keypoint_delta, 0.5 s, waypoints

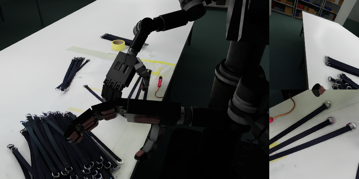R 5 625 890, 47 64 -61, -70 69 18, 104, tips -35 85 167, 34 195 214, 32 218 187, 29 242 160. L -20 495 410, -54 82 20, 75 35 57, 122, tips -34 -91 164, 69 -223 214, 65 -250 188, 62 -267 155. Camera 704, 0 57 82, 100 0 0

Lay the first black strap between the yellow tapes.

R492482498519495518511503502t500500500i500501501m499502502r500500500 Lt500500500i500500500m500500500r499500500
